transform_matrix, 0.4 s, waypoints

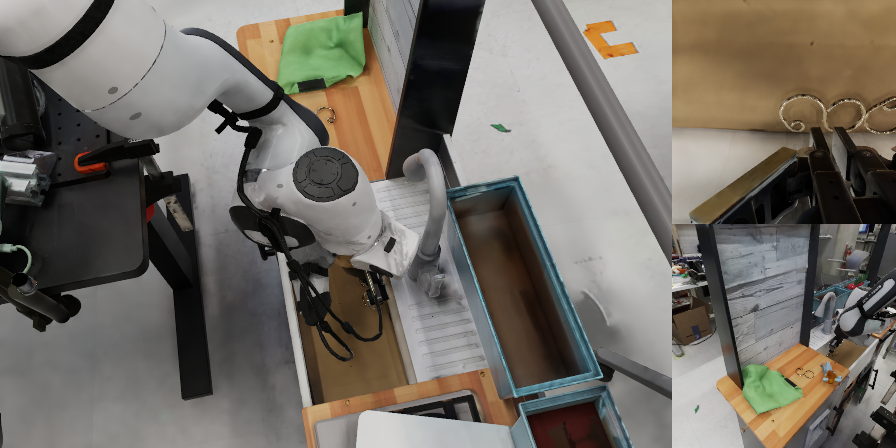R 649 -258 92, 21 -2 -98, -11 99 -5, 14. Camera 543 -573 941, 6 45 -89, 99 -16 -1
matrix: -0.972 -0.107 0.211 0.649 -0.114 0.993 -0.022 -0.258 -0.207 -0.046 -0.977 0.092; gripper: 0.014

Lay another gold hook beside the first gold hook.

matrix: -0.973 -0.106 0.206 0.647 -0.113 0.993 -0.023 -0.254 -0.202 -0.045 -0.978 0.065
